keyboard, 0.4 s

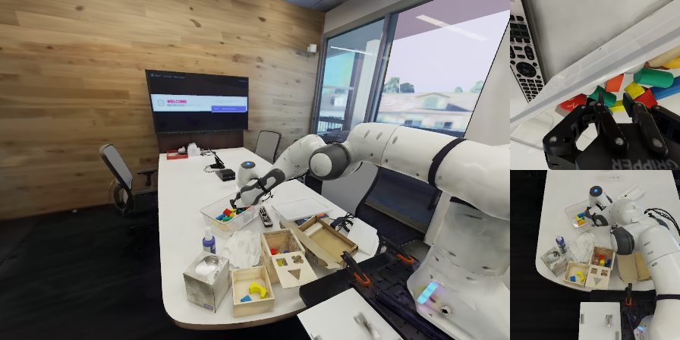R -73 591 952, -13 93 33, -95 -2 -32, 37. Camera 656, 1 34 94, 100 -2 0

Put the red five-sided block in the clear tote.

> d18 r89 s19 k2 q12 l1 x3
